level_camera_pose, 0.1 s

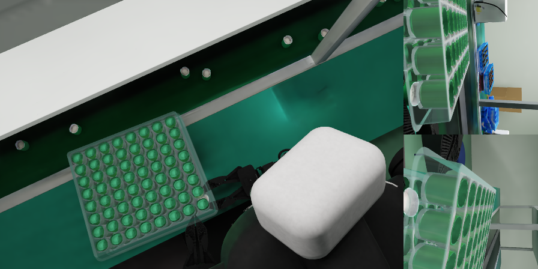R 5 1001 -24, -92 12 -38, -38 0 93, 28. L -19 976 -76, -12 15 98, 99 0 12, 0. Camera 1129, 0 99 16, 100 0 0
R501750244408512462462500593028 L495744231488515598599500512000

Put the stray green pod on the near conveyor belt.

R503750245408512463462500593015
